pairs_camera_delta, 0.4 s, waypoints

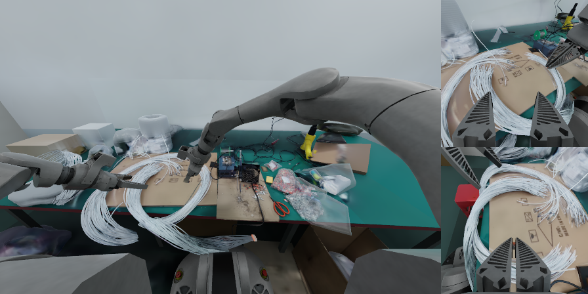R -189 181 676, -47 70 54, 13 -55 82, 7. L -409 172 607, 34 34 88, 88 23 -42, 119. Base. Camera 586, 1 -88 -47

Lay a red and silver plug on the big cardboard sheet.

R: position x=-42 y=+9 z=+17 rotation rx=+1.3 ry=-4.5 rz=-1.8 grip=-4 | base forward=+0 left=+0 turn_left=+0.0
